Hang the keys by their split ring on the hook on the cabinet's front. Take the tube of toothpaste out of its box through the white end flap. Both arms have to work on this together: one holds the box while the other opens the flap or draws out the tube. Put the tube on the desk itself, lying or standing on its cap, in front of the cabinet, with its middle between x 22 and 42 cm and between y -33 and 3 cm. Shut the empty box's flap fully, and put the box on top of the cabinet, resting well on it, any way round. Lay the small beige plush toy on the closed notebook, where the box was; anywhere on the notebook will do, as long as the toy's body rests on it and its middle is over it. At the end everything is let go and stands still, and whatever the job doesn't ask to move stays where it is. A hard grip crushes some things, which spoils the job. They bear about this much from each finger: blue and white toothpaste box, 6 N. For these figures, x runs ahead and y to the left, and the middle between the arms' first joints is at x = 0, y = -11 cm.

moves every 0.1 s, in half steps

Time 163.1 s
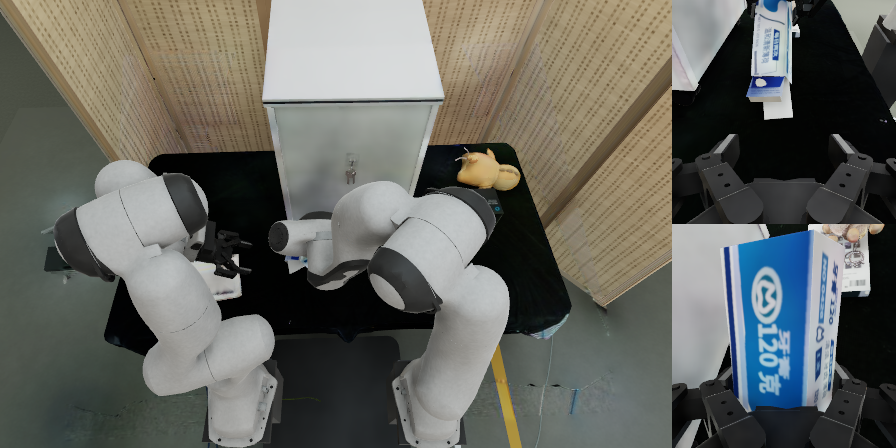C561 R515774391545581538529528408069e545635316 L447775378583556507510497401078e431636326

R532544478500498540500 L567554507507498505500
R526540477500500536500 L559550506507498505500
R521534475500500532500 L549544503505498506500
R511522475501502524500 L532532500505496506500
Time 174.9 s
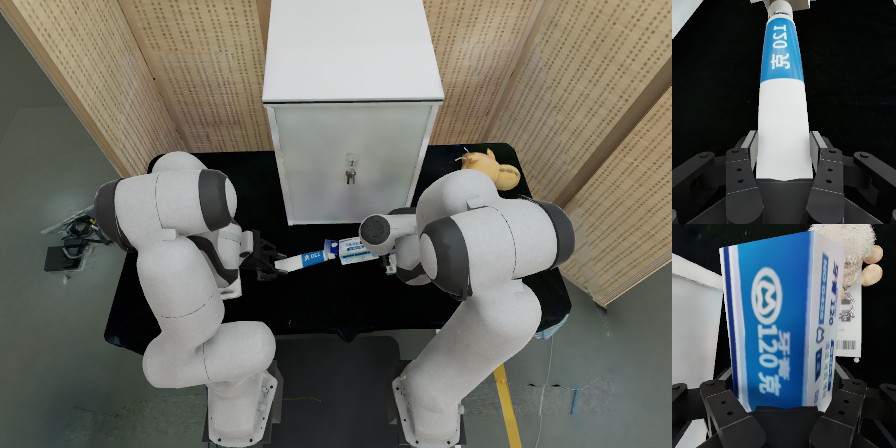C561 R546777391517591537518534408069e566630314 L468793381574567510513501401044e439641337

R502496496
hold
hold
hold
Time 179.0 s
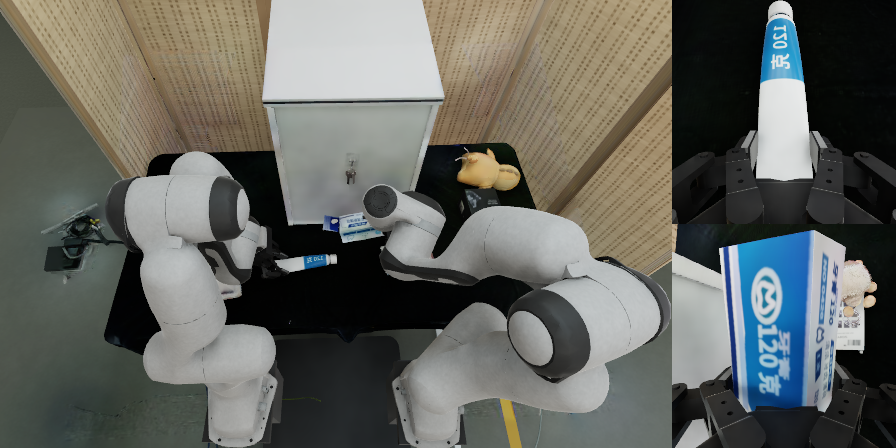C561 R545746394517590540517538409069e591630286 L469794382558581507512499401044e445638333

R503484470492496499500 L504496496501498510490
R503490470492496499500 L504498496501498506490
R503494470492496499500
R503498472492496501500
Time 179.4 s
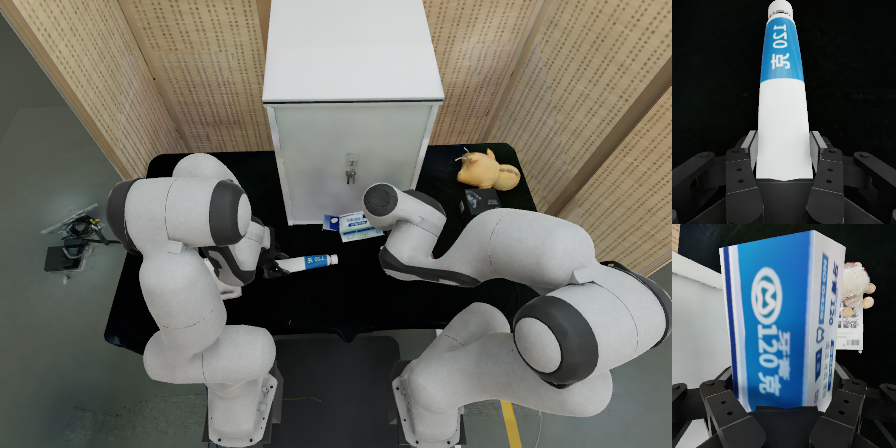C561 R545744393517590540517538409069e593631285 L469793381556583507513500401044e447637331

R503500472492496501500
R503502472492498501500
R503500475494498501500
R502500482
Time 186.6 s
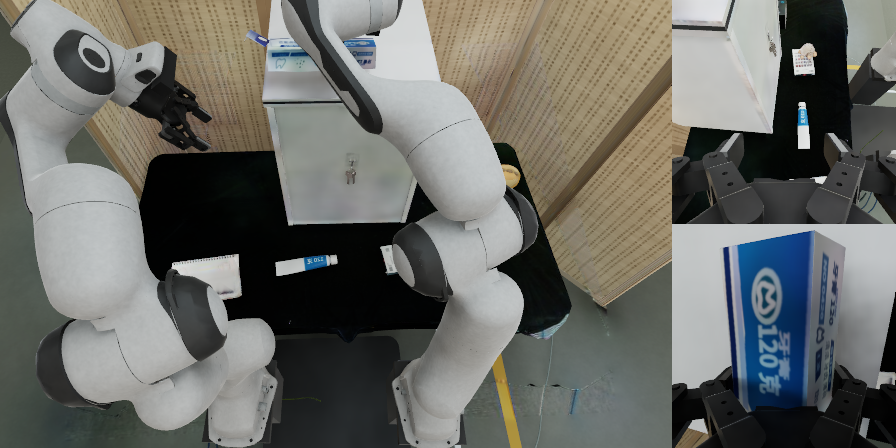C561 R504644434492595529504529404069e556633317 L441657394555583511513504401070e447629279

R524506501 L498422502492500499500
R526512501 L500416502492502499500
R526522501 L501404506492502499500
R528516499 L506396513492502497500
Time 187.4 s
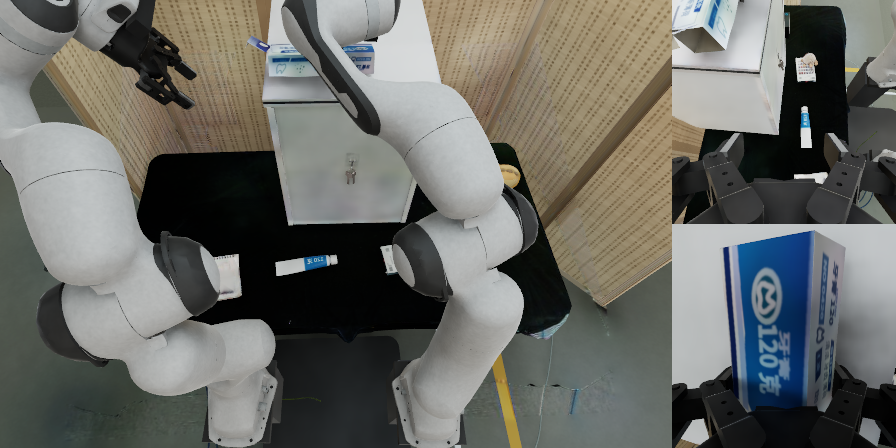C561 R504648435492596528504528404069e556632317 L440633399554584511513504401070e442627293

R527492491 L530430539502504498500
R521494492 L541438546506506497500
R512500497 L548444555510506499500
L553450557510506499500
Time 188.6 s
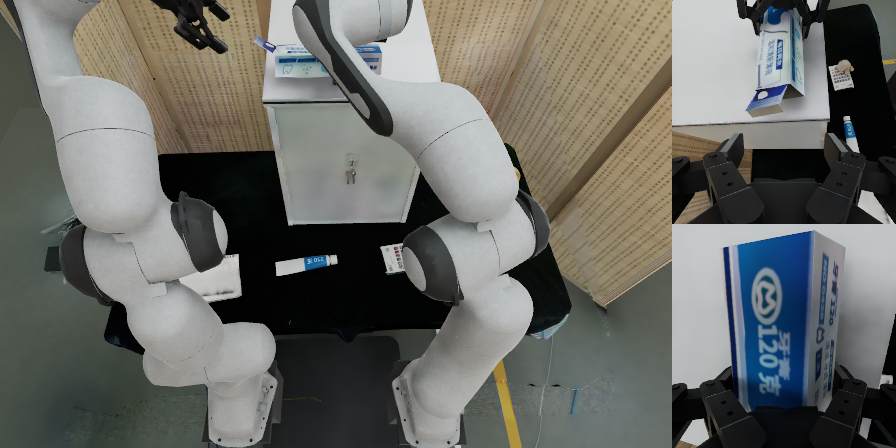C561 R508648434491596528505528404069e559631315 L455622425552582522505523403070e441630312

R500498504 L539480528506502497500
R500498504 L535482522506500497500
R500498504 L532482519
R500498504 L530484515504500498500
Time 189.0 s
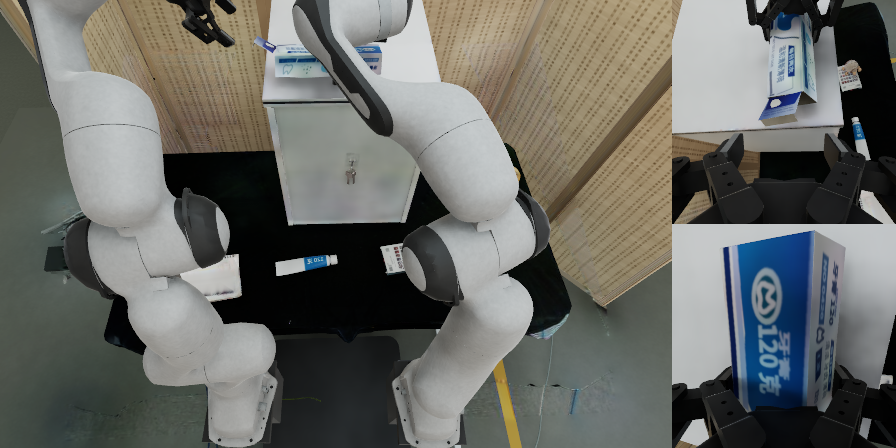C561 R508648434491596528505528404069e559631315 L457621428552582524505526403070e441630314

R498498504 L530484515
R498498504 L530484515504500498500
L527486511
L525488505
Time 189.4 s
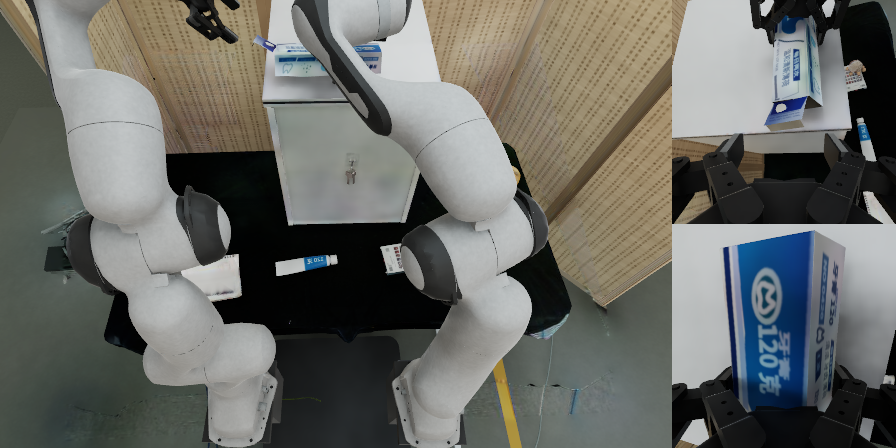C561 R507648434491596528505529404069e558631315 L459621431552581525504527404070e442631316

L522488502
L520488498
L520488498
L520488498
R502500496 L518490498
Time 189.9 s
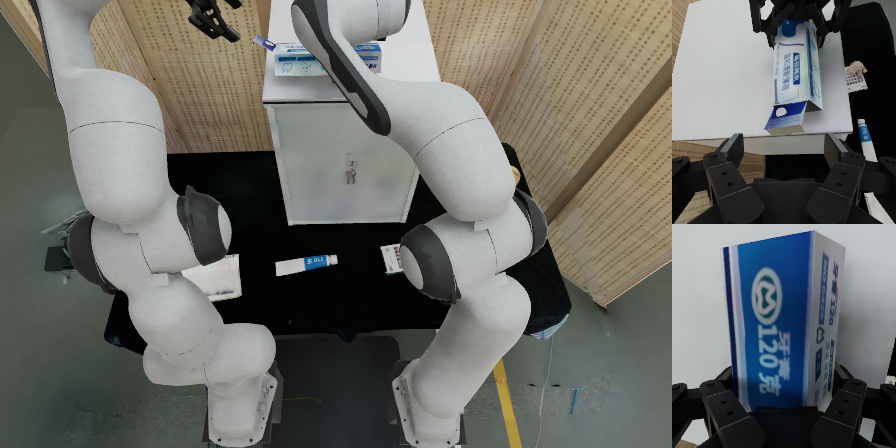C561 R507647435491595528505529404069e558632315 L460620431552581526504528404070e442631316

R502500496 L512492499
R502500496 L506496499
R500500496
R500500496
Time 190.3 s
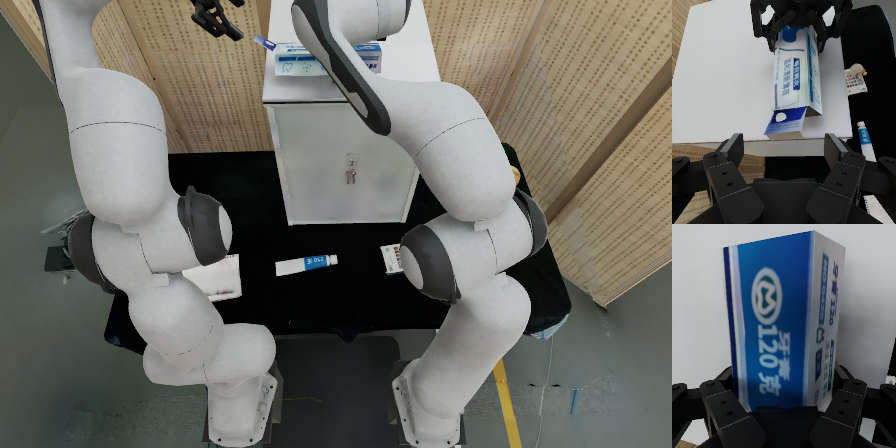C561 R508647435491596528504529404069e558632315 L461619430553581526505528404070e442631316

R500500496
hold
hold
hold
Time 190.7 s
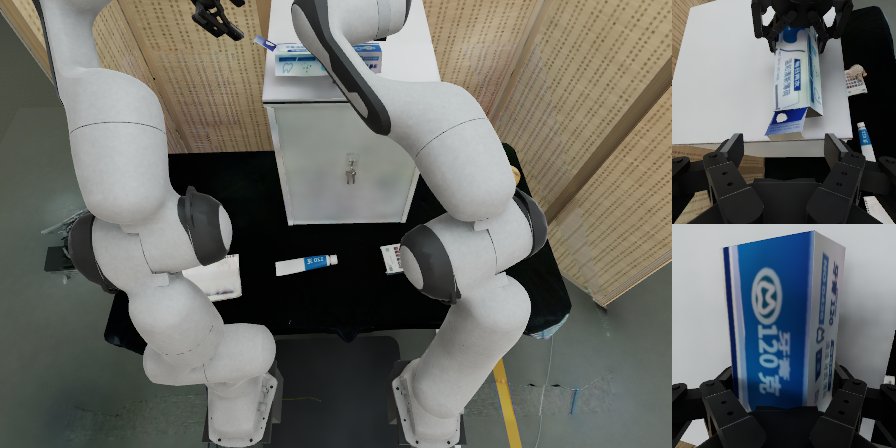C561 R508647434491596528504528404069e558632315 L461619431553581526505527404070e442631316

R498500498498500500516 L498500500500500500460
R498500498498500500516 L498500500500500500460
R498500500500500500513 L498500500500500500460
R498502500500500500505 L498500500500500500460
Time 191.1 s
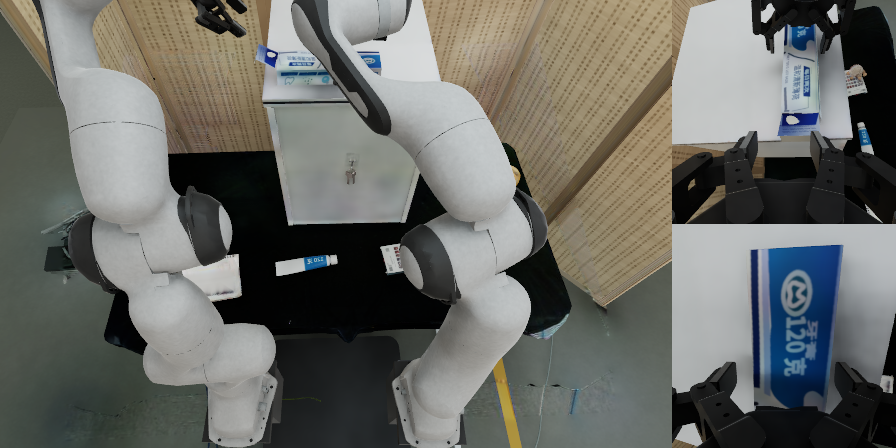C561 R508647434492596528504528404085e558632315 L461619431553581526505527404042e442631316

R498502502 L498500500500500500460
L498500500500500500463
L498500498500500500473
L498500498500500500483
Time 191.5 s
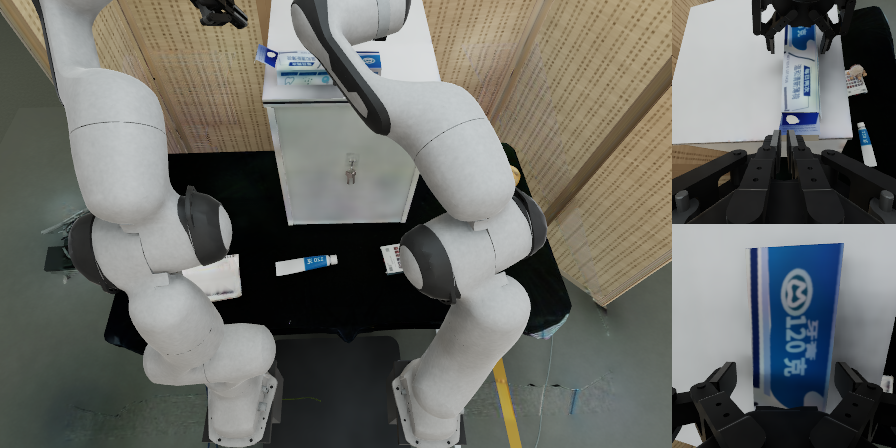C561 R508647434492596527504528404085e558632315 L461619431553581526505527404004e442631316

L500500498500502500493
L500500498
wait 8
R501482494
R503464490
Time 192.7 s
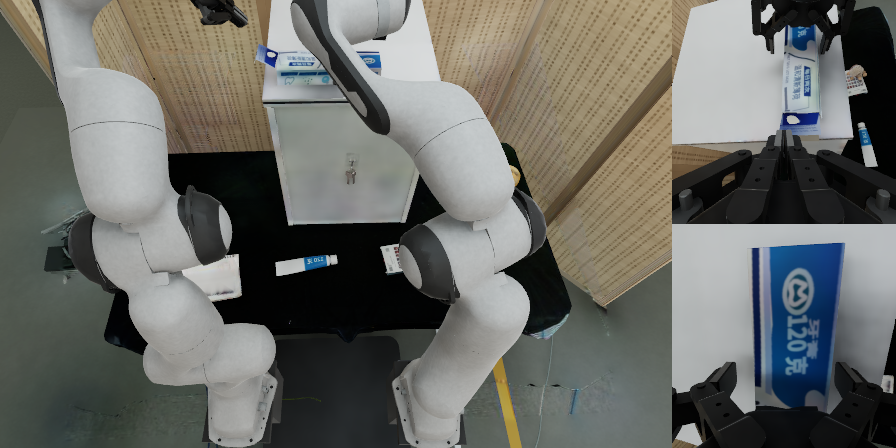C561 R508646434492596528504528404085e558632316 L461619431553581526505528404001e442631316

R512452485499500494500
R521446486500500486500
R529454491501502474500
R536464498502502466500
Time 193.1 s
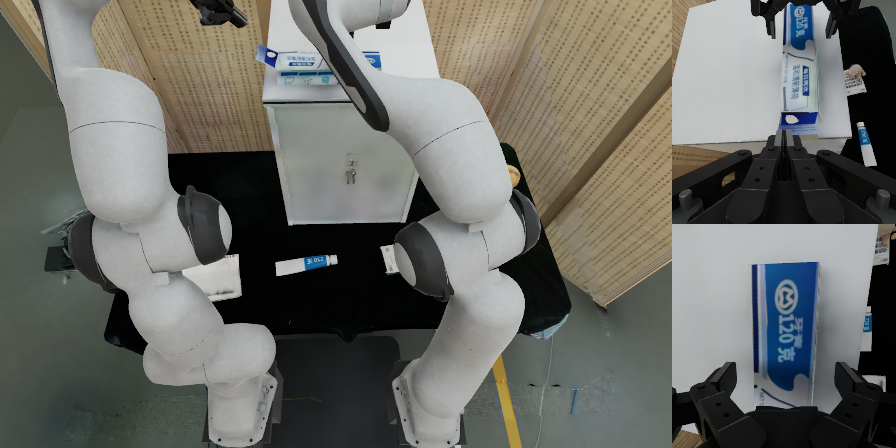C561 R510639430496596526504527404085e556633317 L461619430553581525504527404001e442631316

R537474506504500461500
R535480510504500463500
R533482510504500467500
R533482510505500471500
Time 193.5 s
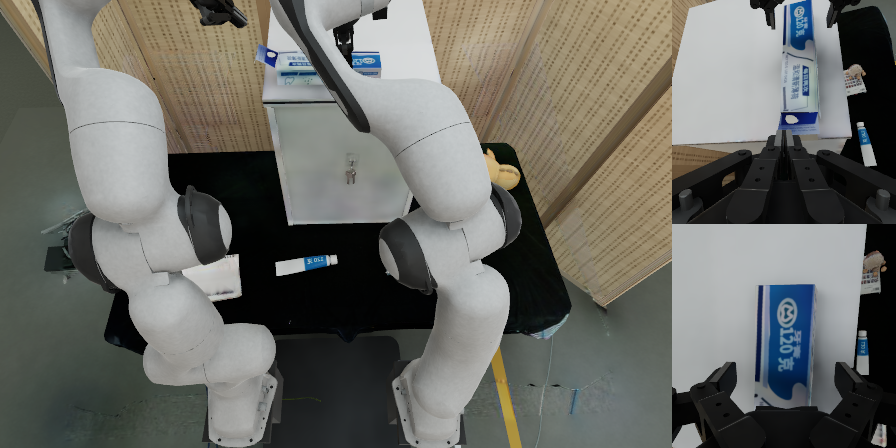C561 R513637430510596527507526404085e551635321 L461619430553581525504527404001e442631316

R533480506505498473500
R535480504503498473500
R532480502503498475500
R527484503502498482500
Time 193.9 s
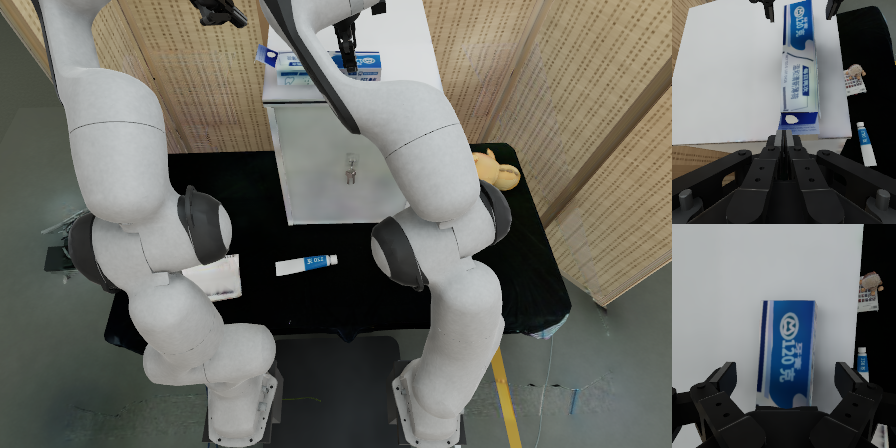C561 R515636430519594528509526404085e548637323 L461619430553581525504527404001e442631316

R521486504502498486500
R519490504503498490500
R519490504503498490500
R519492504501498492500
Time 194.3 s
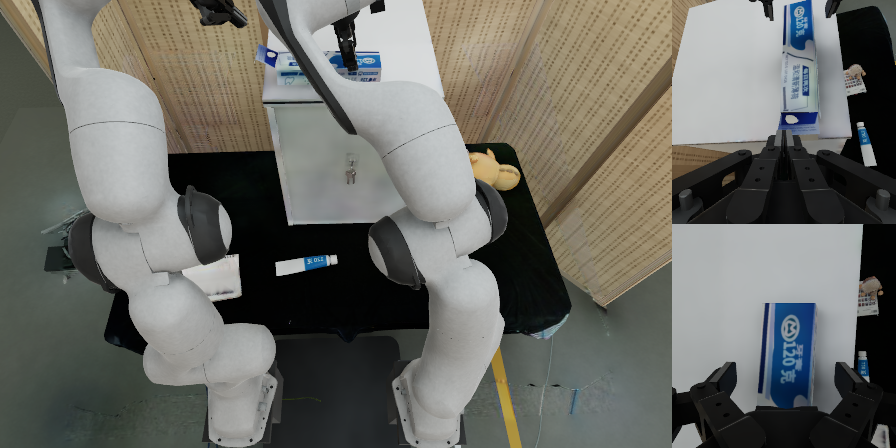C561 R516635430521594528509527404085e547637324 L461619430553581525504527404001e442631316

R519492504501498492500
R514494502501498494500
R508496503
R504498502
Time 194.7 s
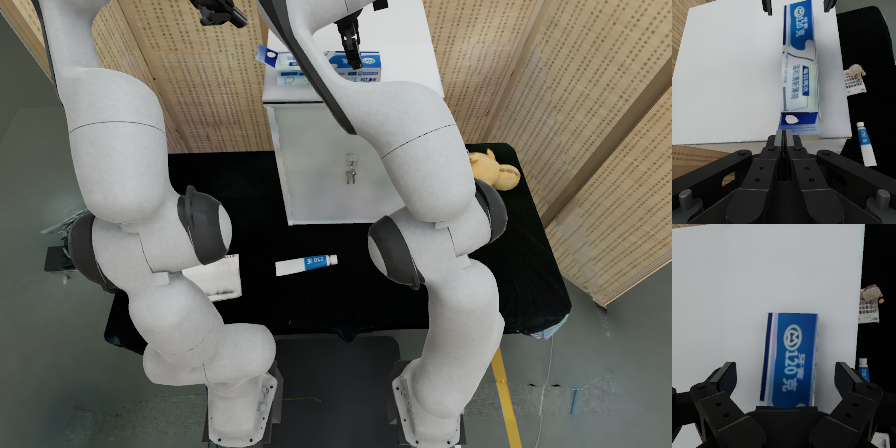C561 R518634431524593529511527404085e547637324 L461619430553581525504527404001e442631316

hold
hold
hold
R522498502499500494460 L508502501500498502499
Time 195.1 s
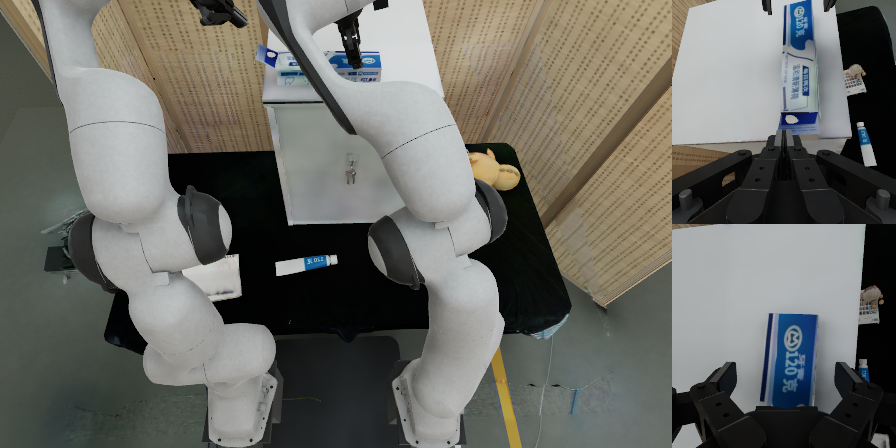C561 R518634431524593529511527404083e547637324 L461619430553581525504527404001e442631316

R545496505501500488460 L516504500498498504499
R563496507500500486460 L524506501499498506499
R569498506498500484460 L532508500497496508499
R573502504498500486460 L534510502497496510499
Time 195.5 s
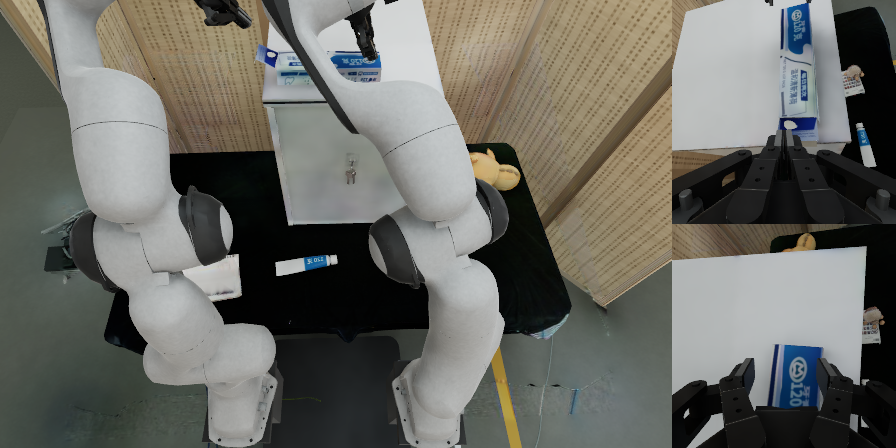C561 R527632433533589530513527405050e548637324 L464619430553581524502527404001e442631316

R575504502496498486460 L532510502497494510499
R566512501497498488469 L533510504497492512499
R556520500497496490478 L531510505497490512499
R532542498498496496487 L531508507499490512499
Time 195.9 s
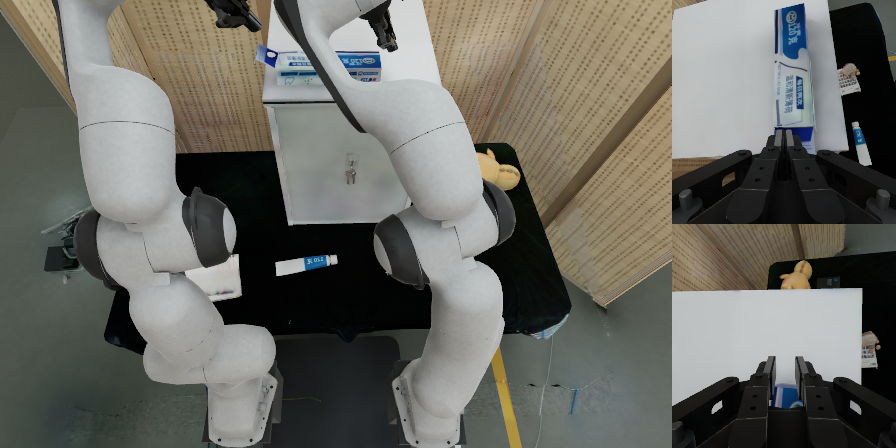C561 R537632434542586528514525404017e550636323 L468621429551583522501525403001e444631316

R510560499 L529508507499490512499
R491568495500494504500 L529506509499488512499
R479566490501496508500 L529506509499488512499
R480552486501496508500 L531506509501490512499
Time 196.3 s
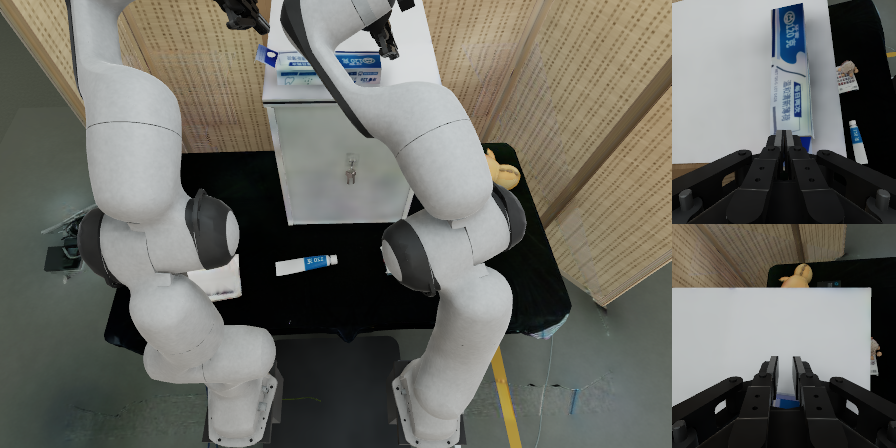C561 R538639435543586528516523404014e552634319 L473622429548585521501524403001e445631316

R484534486503498510500 L531506511501490512499
R489522487503498510500 L531506511501490512499
R491516489503500510500 L531506511501490512499
R491514489503500508500 L509526511503490510499
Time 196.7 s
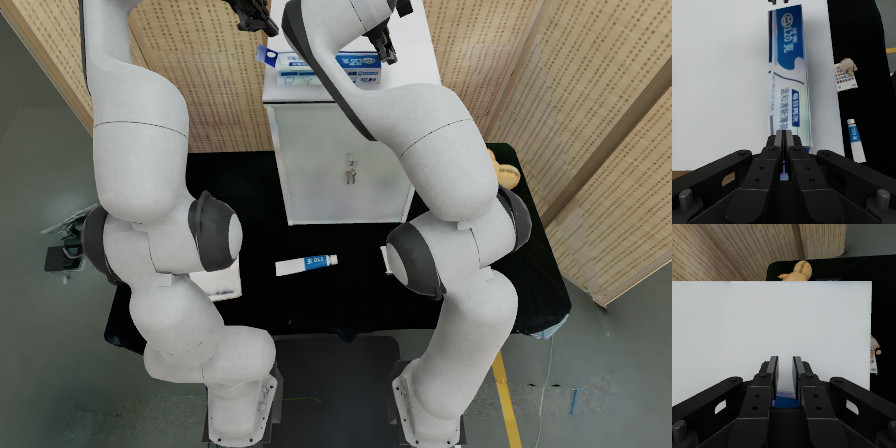C561 R537640434542586528516523404014e554633318 L477623429545587521500523403001e446631316

R489516491503500508500 L487548511503490508499
R493516491503500506500 L467554510503490506499
R497518492 L454554501503492506499
R501518494 L447548492503494506499
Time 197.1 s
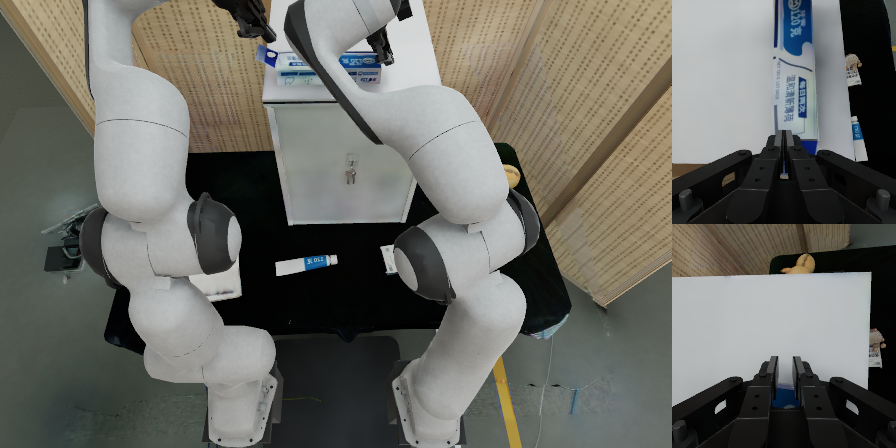C561 R536641433540587530516526405014e556632316 L473629431544587521503522402001e446630315

R502514498 L446542488505496506499
R502510502 L452544487505496506499
R500504502 L460548486505498506499
L468556487505498506499
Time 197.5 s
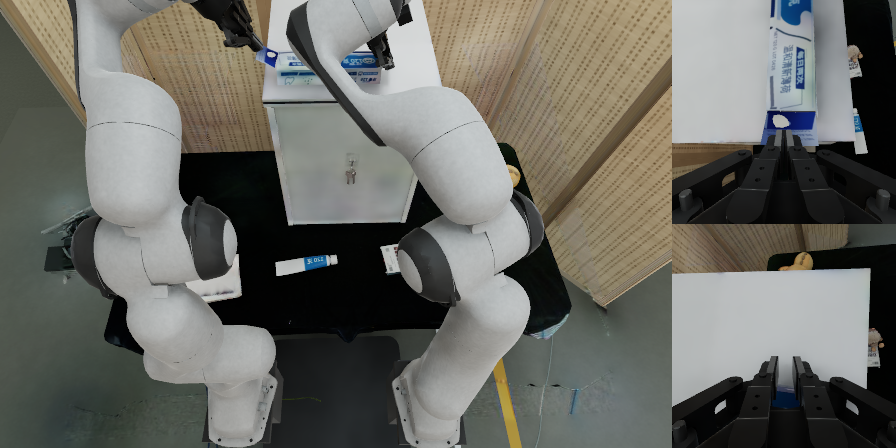C561 R536643433540587529516525404014e557632315 L466634431543588521503522402001e445629311

R500496502 L475560489505498506499
R500496502 L485564488505498506499
R500496502 L494570487505498506499
R500496502 L505564487505498506499
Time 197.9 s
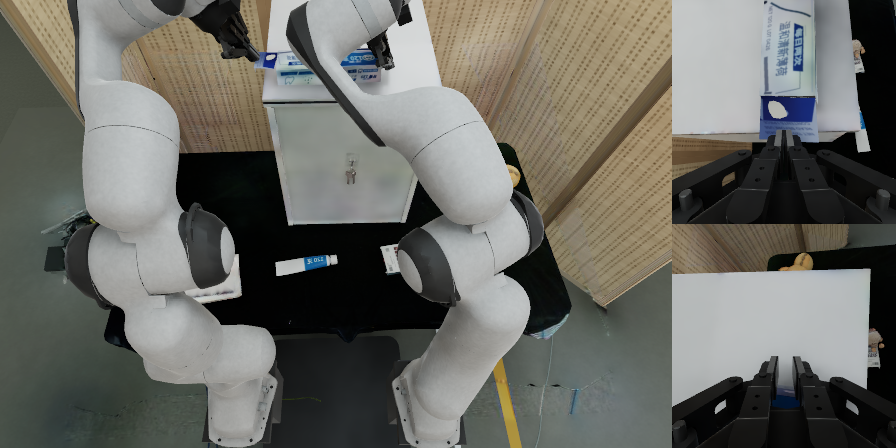C561 R536643433540587529516525404014e557632315 L464640431543587522504522403001e445629308

R500496502 L513556487505498506499
R500496502 L523544487505500506499
R500496502 L529536487505500506499
R500496502 L535530488503500506499
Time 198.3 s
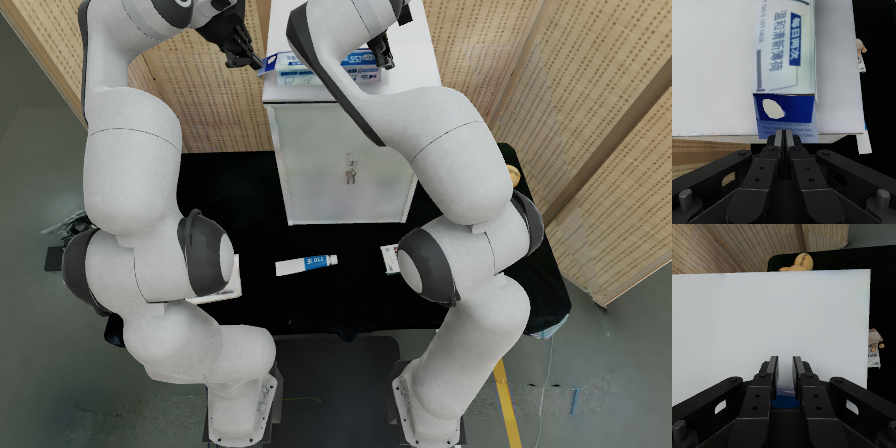C561 R536642433540587530516525405014e557632315 L465645431544587522504522403001e445628305

L539524490503500506499
L539518492503498506499
L537516492503498506499
L535514492503496506499
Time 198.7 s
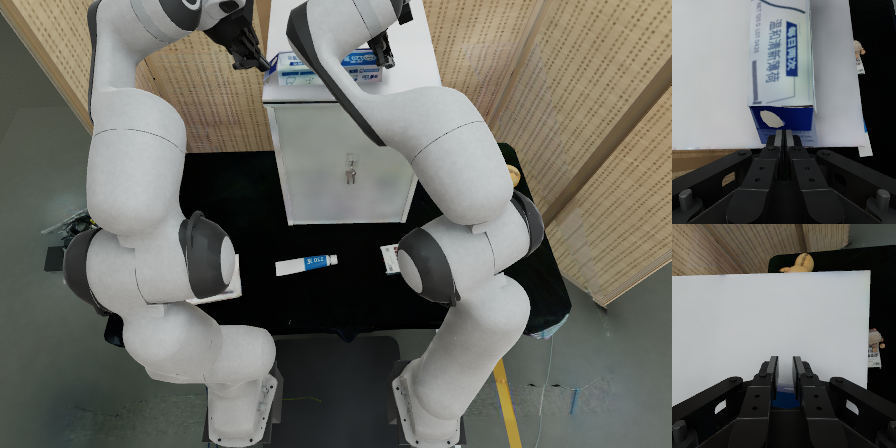C561 R536642433540587530515526405014e557632315 L469645431544587521502523403001e445628305

L533512492503494506499
L535512492503494506499
R496502500 L537512492503494506499
R494502501 L535512492503494506499
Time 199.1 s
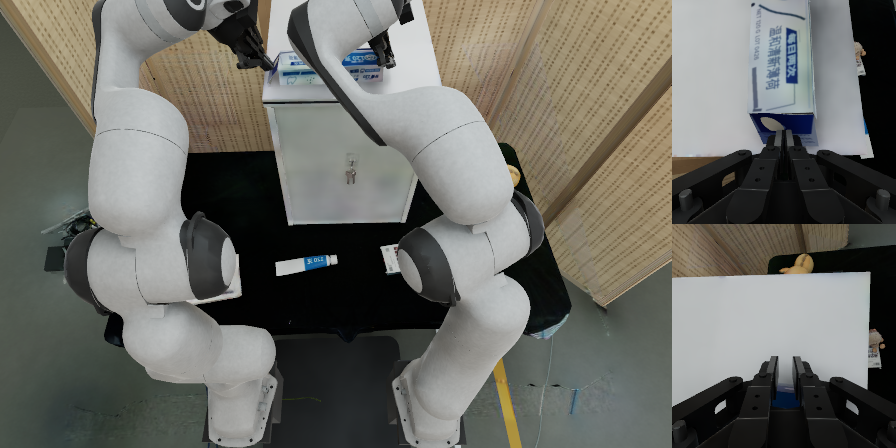C561 R537642433540587530515526405014e557632315 L471645431544587522502523403001e446628305

R494502501 L531512490503494506499
R494502501 L527512491503494506499
R494502501 L525512491503494506499
R494502501 L525512491503494506499
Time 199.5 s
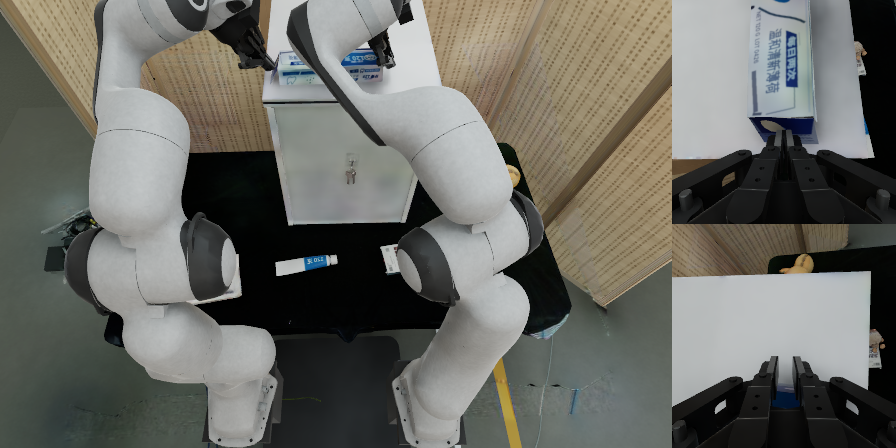C561 R536642433540587530515526405014e557632315 L471645431543587522502523403001e446628304

R496500498 L525512491501494506499
L523512489
L515512490
L511512493
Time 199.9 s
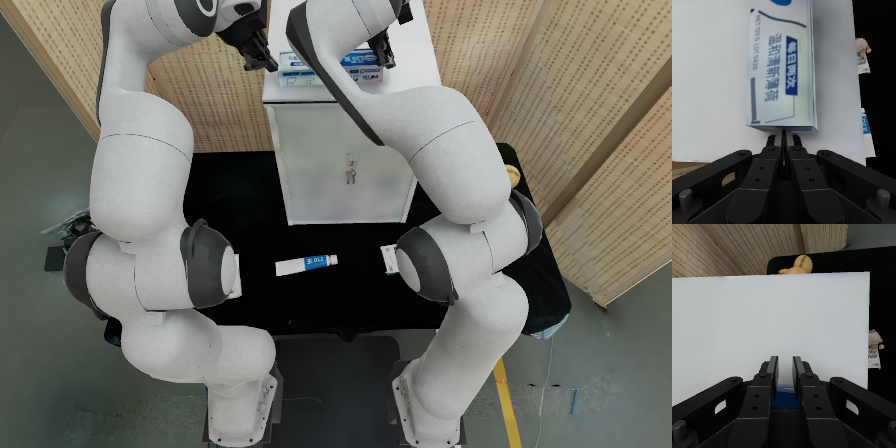C561 R537642433541587529515525404014e557632315 L473645431540588524504525403001e446628302

R496500500 L509510495
R496500500 L510510497
R496500500 L510510497
R496500500 L510510497
R496500500 L510512497
R496502500 L512516497
R496502500 L514518496
R496502498 L516520498
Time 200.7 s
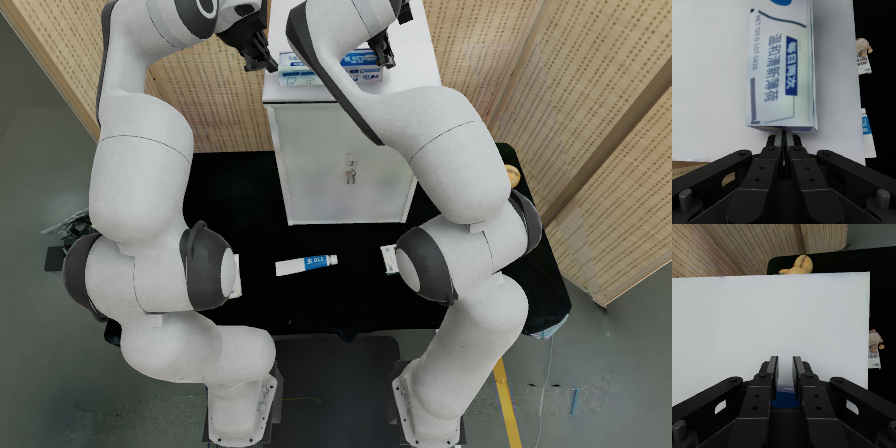C561 R536642433541587529515525404014e557632315 L473645430540588525505525403001e446628301

R496500498 L516520498
R496500498 L516520498
R496500498 L516520498
R496500498 L516520498
R496500498 L516518498
R496500498 L516518498
R496500498 L516518498
R496500498 L516518498
R496500498 L508518497
R496500498 L500518498
R496500498 L500518498
R496500498 L498518498
R496500498 L494518499
R496500498 L496516498
R496500498 L500516498
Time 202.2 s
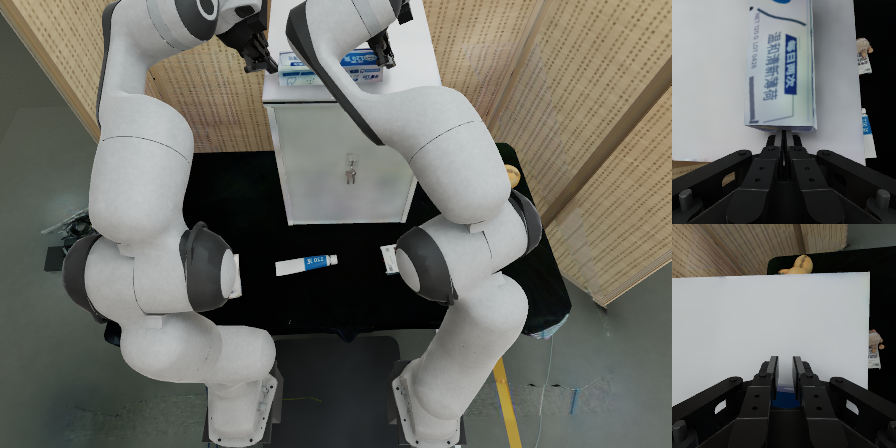C561 R536642433541587529515525404014e557632315 L473646430540588525505525403001e446628301

R496500498 L504514500
R496502498 L508514499
R496502498 L512512499
R496502498 L516512500
R496502500 L514512500
R496502500 L514512500
R496502500 L514512500
R496502500 L514512500
R496502500 L514512500
R496502500 L514512500
R496502500 L514512500
R496502500 L514512500
R496502500 L508516499
R496502500 L502518500
R496502500 L498522498
R496502500 L492524499
R496502500 L494524499
R496502500 L496520500
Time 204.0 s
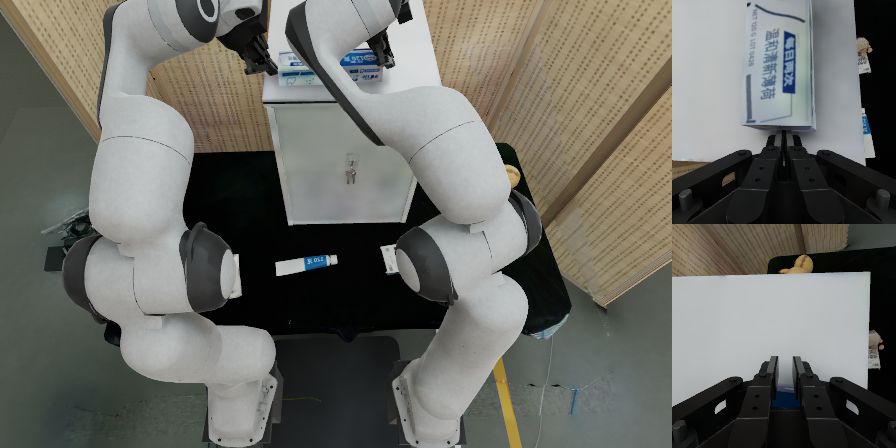C561 R536642433540587529516525404014e557632315 L473647430540588524505524403001e446628301

L500516500
L502514500
L506510501
L510508501
L512508501
L516506502
L516506502
L516506502
L516506502
L516506502
L516506502
L516506502
L516506502
L516506502
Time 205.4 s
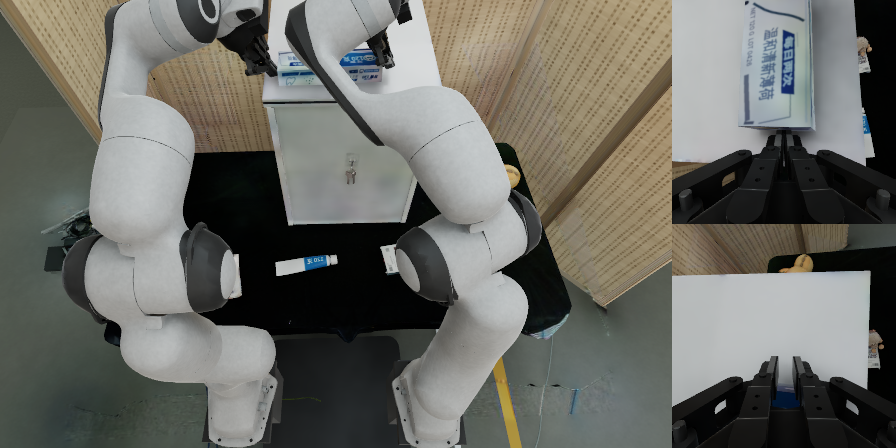C561 R536642433540587529516525404014e557632315 L473648430540588524505524403001e446628301

R500500500500500502540 L494500501
R500500500500500502540 L472492499
R524490499500500502540 L445480490
R552480500500500500540 L421470479
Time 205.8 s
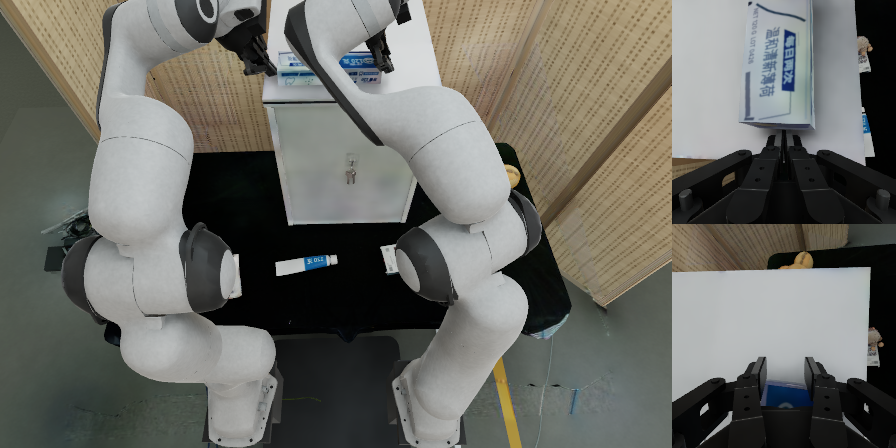C561 R535642433539587529516525404039e557632315 L471647430540588524506524403001e446628300

R566476475500500500540 L403460462
R573478448500500498540 L398454451
R569482430500500498534 L408456452500506498499
R564490408498500498525 L416458451500506498499
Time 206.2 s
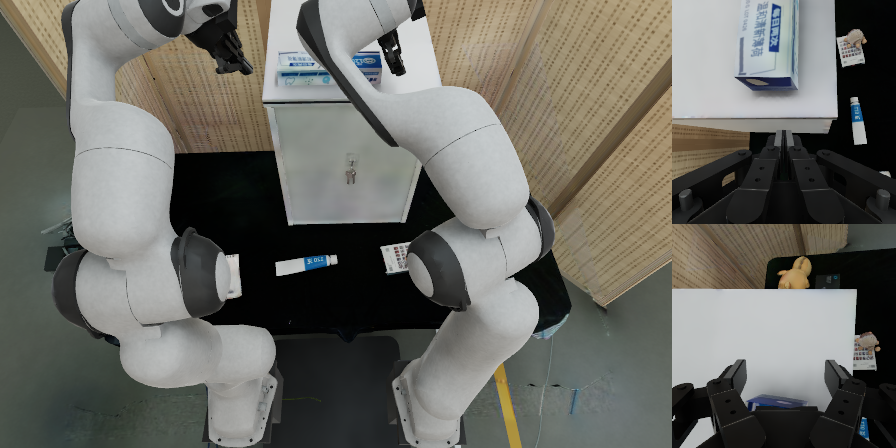C561 R541638429539587530516525405073e562630312 L459642424539589525507524403001e445627297

R555498395498500498517 L420462453500508496499
R552504388500502498509 L420462453500508496499
R551510384 L440472466500508496499
R551514384 L459480478500506496499
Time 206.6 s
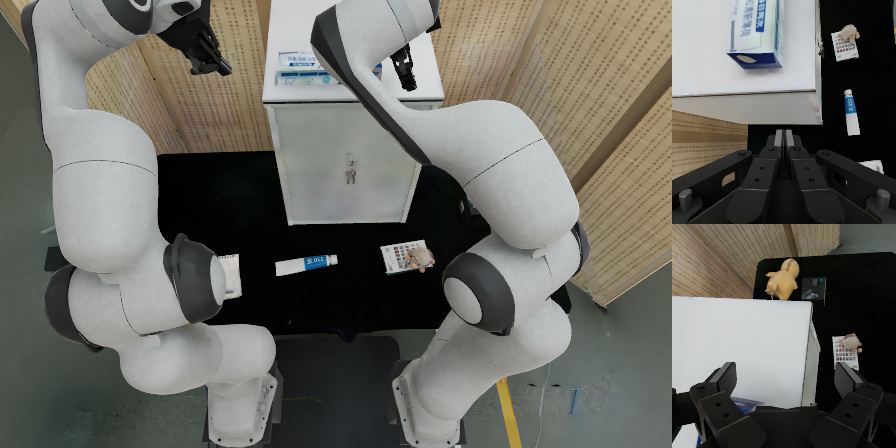C561 R544636415538588528516524404085e572628303 L451637418539589525507525403001e444627294

R552516390 L477488491498508496499
R555530395 L483494496498508496499
R557544399 L484496498498508496499
R553544420 L482494500498508496499
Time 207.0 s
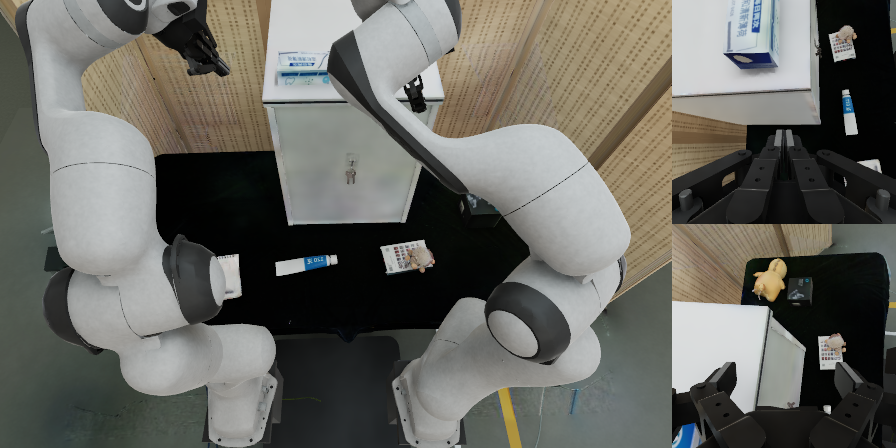C561 R548638402537589528516523404085e583628295 L450637416540588524505524403001e444627293

R553564434502502498500 L482494502
R552580446498500502500 L485496506
R550578458e574522443 L492498505
R545590471500500504500e570524446
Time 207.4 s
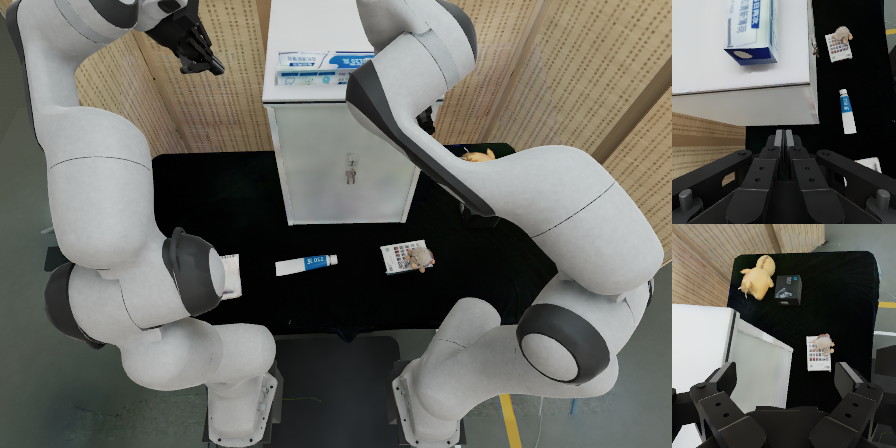C561 R552646395536590525517520403085e592630289 L448636417541588523504524403001e443627296

R542598479499500508500
R538608482499500508500
R538614482497500510500
R538618482497498510500
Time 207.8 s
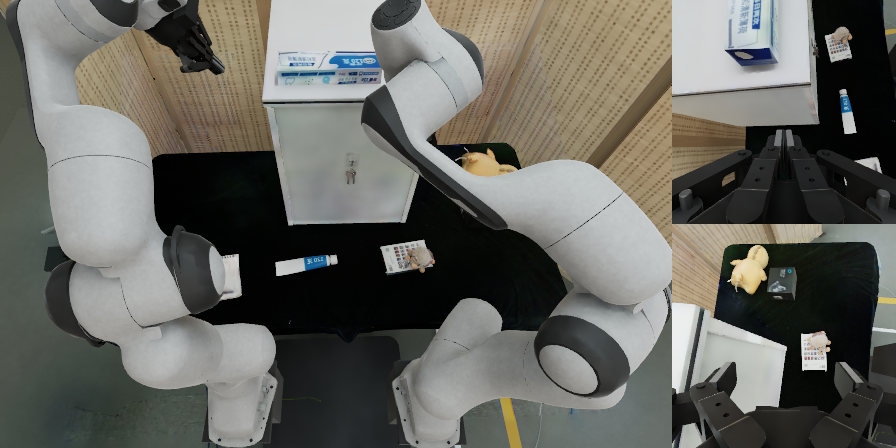C561 R556659394533592522517518403085e598632285 L448636417542588523503524403001e443627296

R536618480497498512500
R536618480497498512500
R534618478497498512500
R532616478497498512500
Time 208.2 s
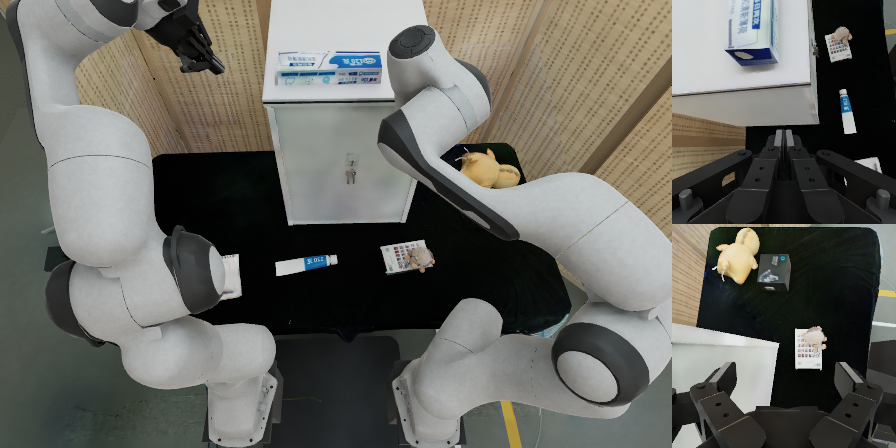C561 R560673394529594519517515403085e604635282 L448636417542588523503524403001e443627296

R530616477497498512500e548530458
R530616477497498512500e542530459
R528616477495498513500
R528616477495498513500
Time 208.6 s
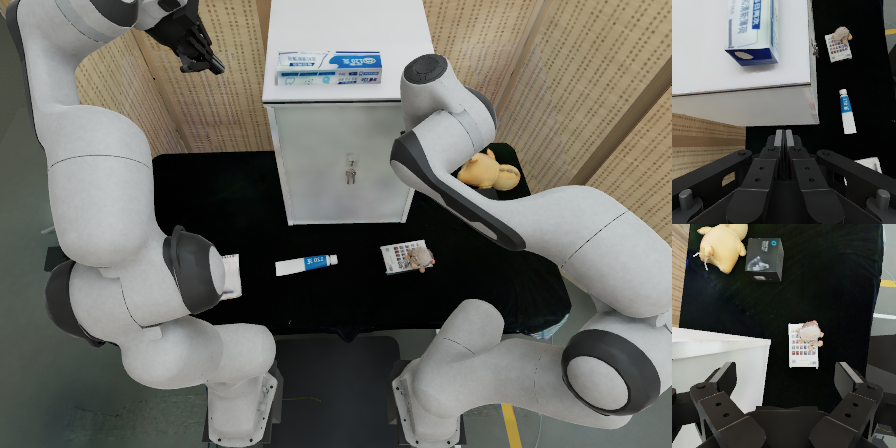C561 R564688393524596516516512402085e607637279 L448636417542588523503524403001e443627296

R526616479495496513500
R526616477495494511500
R526616477495492511500
R526614477497492510500
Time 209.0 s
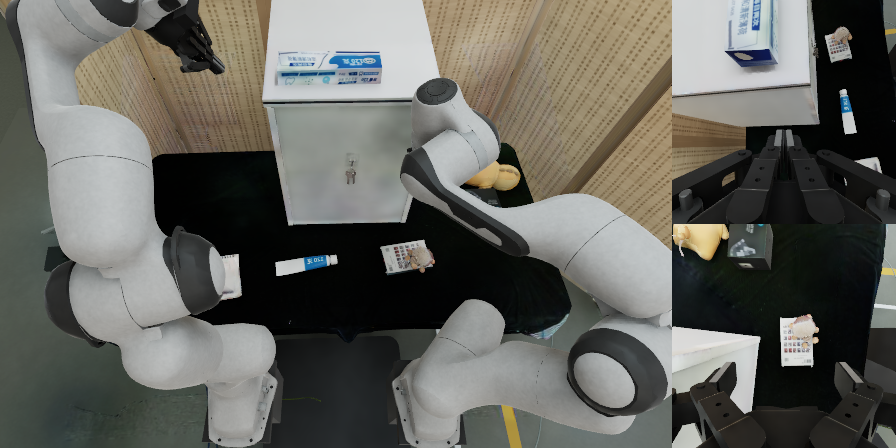C561 R567703392518598511515509401085e610639278 L448636417542588523503524403001e443627296

R526612479497490510500
R526612481497490508500e521518475
R526612481497490508500e516514480
R526612481499490506500
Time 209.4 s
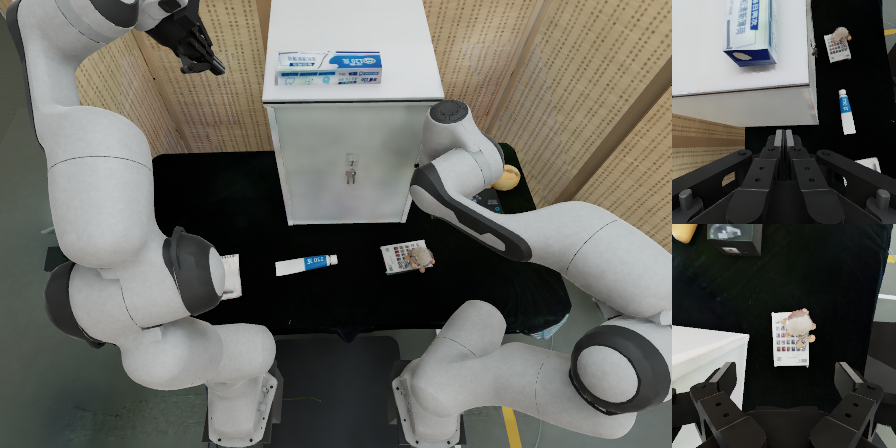C561 R570717390511599508515506401085e612640277 L448636416542588523503523403001e443627296

R526614481497488506500
R524616481496488504500
R522616483496488504500
R520616484496488504500
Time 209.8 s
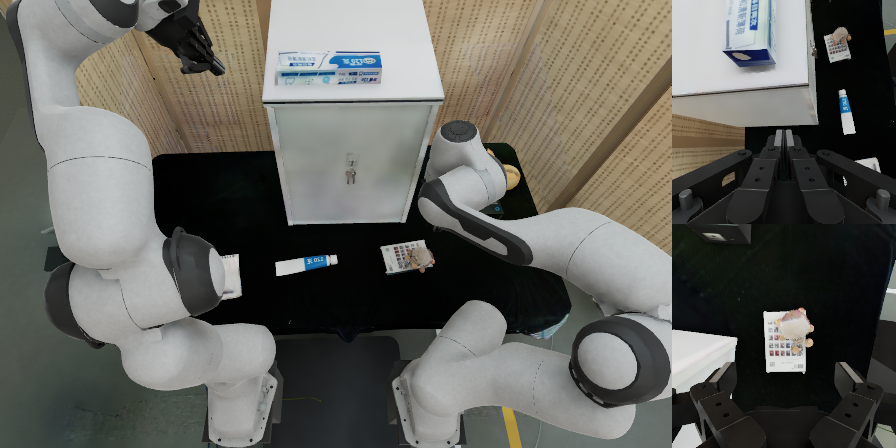C561 R574732389506600505516504401085e613640278 L448636416542588523503523403001e443627296

R520616482494488505500
R518616482494488505500
R514616482494488505500e478482539
R508616483494488505500e473478549
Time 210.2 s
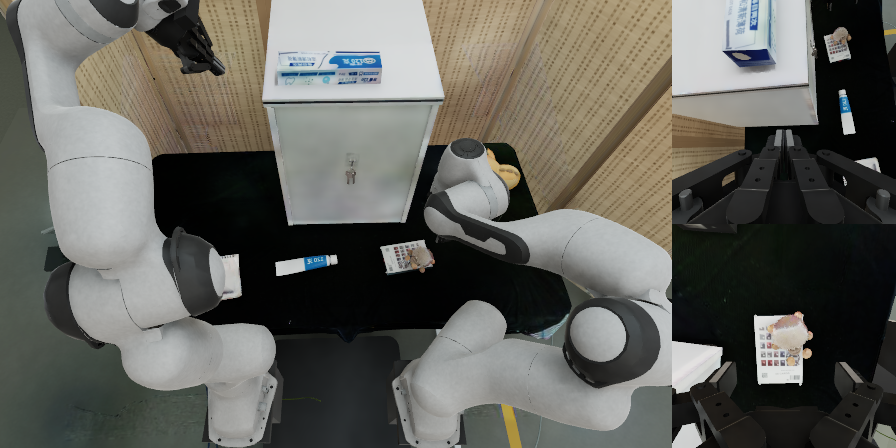C561 R578746389501600502517502401085e611639282 L448636416542588523503523403001e443627296

R504610481494488503500
R496584482496488500500
R490574483498488500500
R486566485498488500500
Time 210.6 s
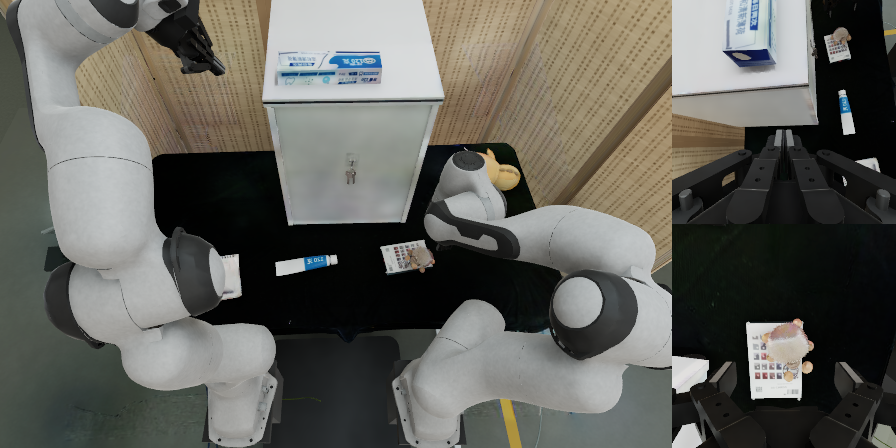C561 R580757389500600501517501402085e608636289 L449636416542588523503523403001e443627296

R484566484498490500500
R484562480498490500500
R482556480500490498500
R481550478500490500500
